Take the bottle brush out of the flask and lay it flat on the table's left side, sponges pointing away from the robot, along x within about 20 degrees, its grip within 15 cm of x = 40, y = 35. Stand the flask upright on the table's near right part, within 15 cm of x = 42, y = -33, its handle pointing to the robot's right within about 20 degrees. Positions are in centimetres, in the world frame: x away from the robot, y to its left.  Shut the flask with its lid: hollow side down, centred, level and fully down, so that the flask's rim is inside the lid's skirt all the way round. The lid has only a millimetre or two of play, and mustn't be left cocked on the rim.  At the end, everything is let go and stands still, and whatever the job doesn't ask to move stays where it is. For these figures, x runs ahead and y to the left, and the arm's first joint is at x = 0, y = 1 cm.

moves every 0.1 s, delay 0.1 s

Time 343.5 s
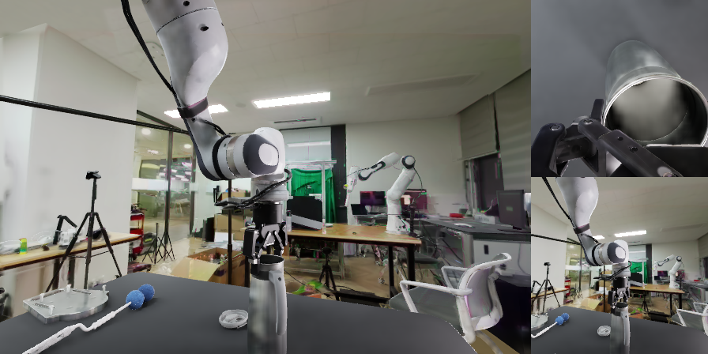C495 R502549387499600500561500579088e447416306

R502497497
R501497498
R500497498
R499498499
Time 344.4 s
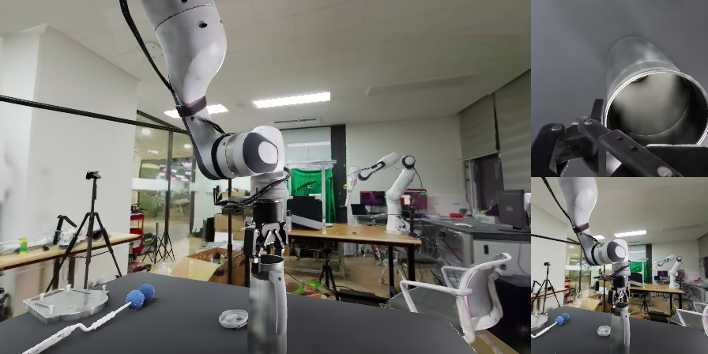C495 R502548386501600500561500579088e446416305

R500501500500500501460
R500500500500500501460
R500500500500500501460
R500500500500500501460
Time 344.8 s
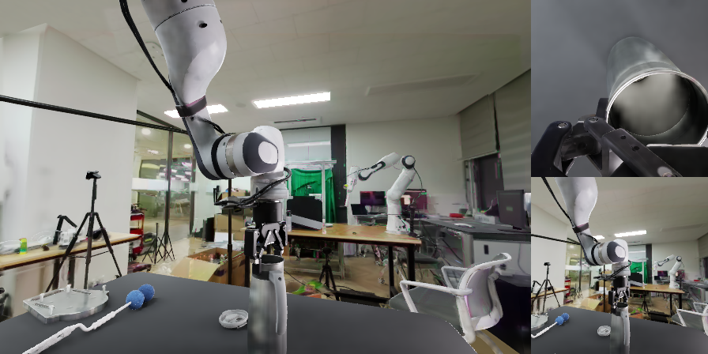C495 R502548386501600500561500579081e446416305

R500500500500500501460
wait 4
R500495499
R500490498
R502476493500499501490
R503463489501497501490
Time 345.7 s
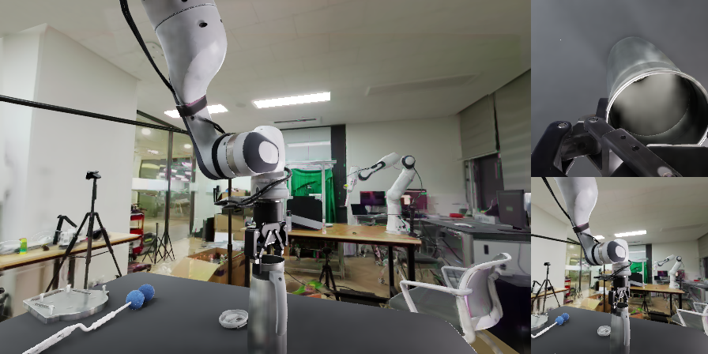C495 R503547385500600499561501579081e446415305

R509462474501491500490
R513466459502485500490
R515478442502481500490
R516488432501478500490
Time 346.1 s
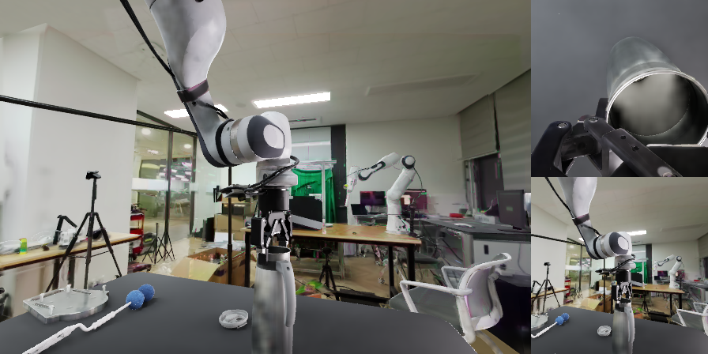C495 R506540378500600499555501583081e445411299

R516493429502477500490
R517495431503476499490
R518495433504475498490
R518494435504475498490
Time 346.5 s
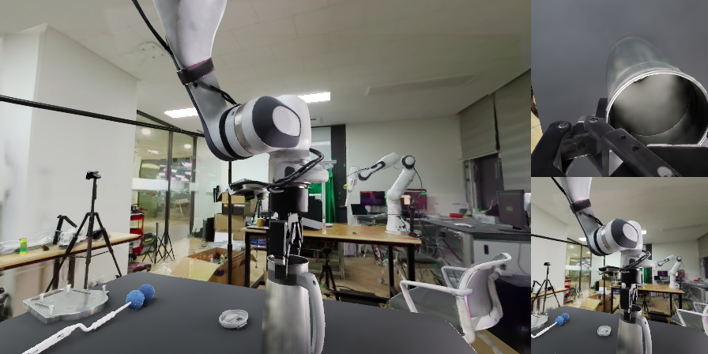C495 R513540353497600496533504594081e444407289

R518494437504476498490
R519494439504476497490
R516499452505480497490
R513504465504485497490
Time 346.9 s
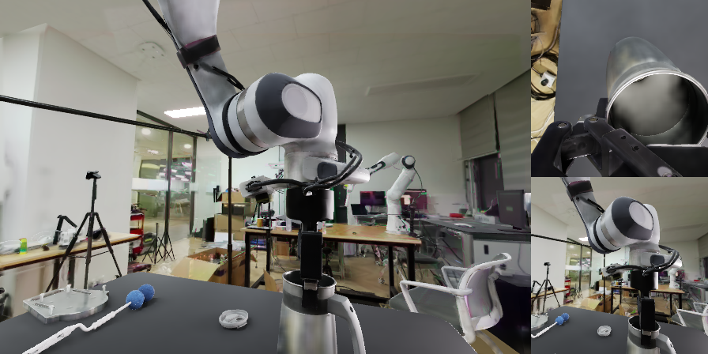C495 R518541335497600496514504599081e443404283

R508509481504490497490
R506512492504494496490
R506512499504496496490
R508512502503497496490
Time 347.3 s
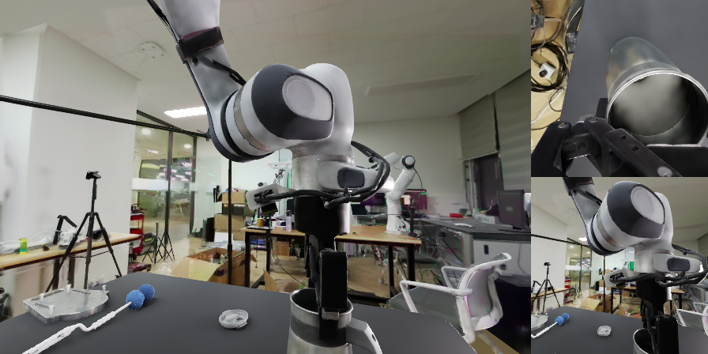C495 R519545326497600498505503600081e443404281

R509509503503497497490
R510506503503498497490
R510503503503498497490
R510503504502498497490
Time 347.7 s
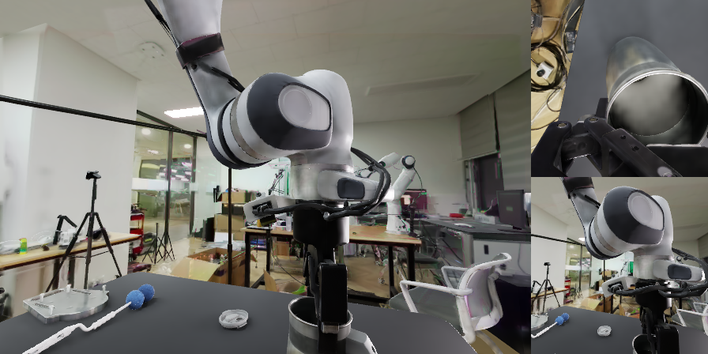C495 R519547326497600498504502600081e444405281

R509503504502498497490
R509503504502498497490
R509503504502498497490
R509503504502498497490
R508503503502499497490
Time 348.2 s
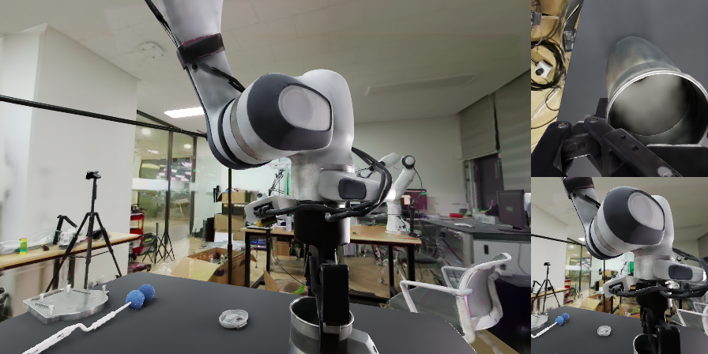C495 R519547326498600499504501600081e444405281

R505502502
R503502501
R501502501
hold
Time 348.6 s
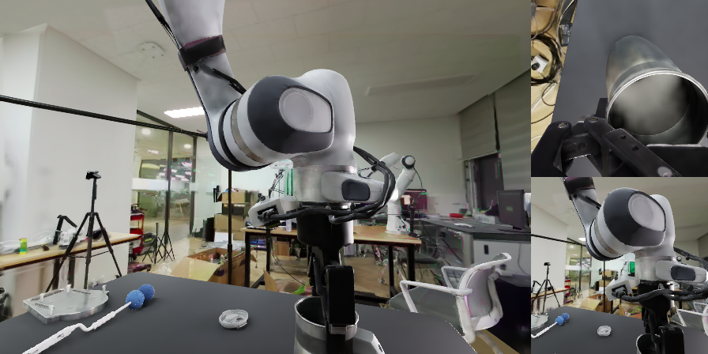C495 R521547327500600500503500600081e445405282

hold
hold
hold
R499502500499500500514
R499502500499500500507
